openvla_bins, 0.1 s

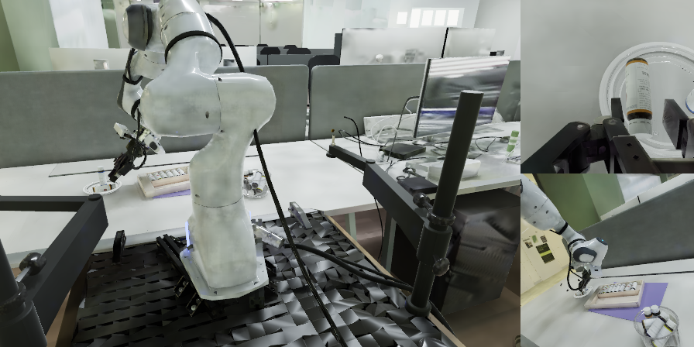R -546 14 1203, -62 78 -9, -52 -32 79, 32. Camera 525, 0 -93 -38

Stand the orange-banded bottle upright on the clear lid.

127 130 128 128 128 128 97
